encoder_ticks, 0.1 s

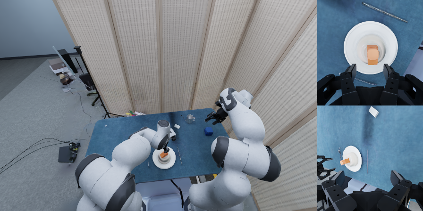R joints -11 2 -17 -112 28 92 -85, 478 -371 334, -5 56 -83, 8 -83 -56, 85. L joints -6 -10 -30 -147 -7 137 -12, 357 -5 178, 0 1 -100, -90 -45 0, 52. Camera -114 17 1136, 71 0 -71, -2 -100 -3
1921,2065,1853,776,2367,3098,1078,85,1981,1929,1703,380,1966,3608,1915,52

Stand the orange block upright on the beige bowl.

1921,2065,1853,776,2367,3098,1078,85,1978,1855,1740,369,1928,3546,1976,85
